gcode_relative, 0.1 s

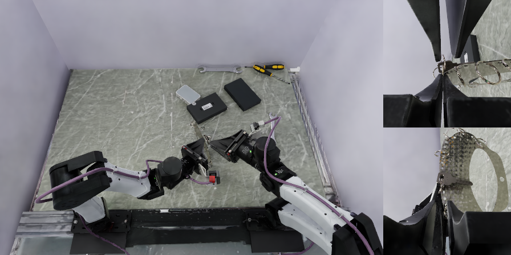R 225 -93 178, 69 68 -24, -4 -30 -95, 15. L 233 -50 173, 66 -75 -8, -27 -15 -95, 1. Camera -178 11 957, 52 -3 -86, -2 -100 2

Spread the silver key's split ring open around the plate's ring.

T1 G91 G1 X0.0 Y0.0 Z-0.4 A0.1 B-0.1 C0.1 S16.5
T2 G91 G1 X0.0 Y0.0 Z0.0 A0.0 B0.0 C0.0 S0.0
